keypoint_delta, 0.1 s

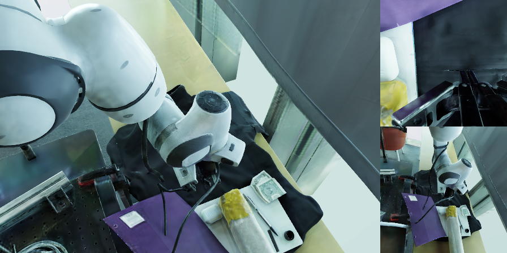R 44 826 416, -1 100 -1, -39 0 92, 6. Camera 862, 0 81 59, 100 0 0

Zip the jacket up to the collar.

R476500538499500507503500496
